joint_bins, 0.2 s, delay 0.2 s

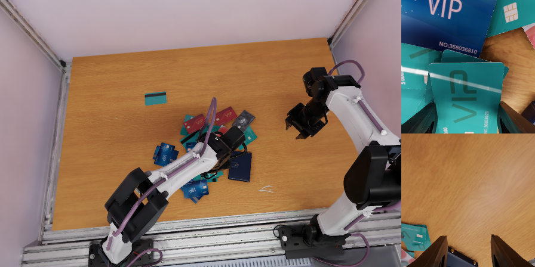R joints -2 108 86 -74 -8 52, 328 -292 93, -11 14 -98, -81 -58 1, 38. L joints -52 121 89 -55 -3 -66, 252 -11 24, 5 0 -100, 23 -97 1, 53. Camera 68 32 864, 34 -1 -94, -9 -100 -2

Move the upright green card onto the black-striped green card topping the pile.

128 128 128 128 128 128 101 128 128 128 128 128 128 135
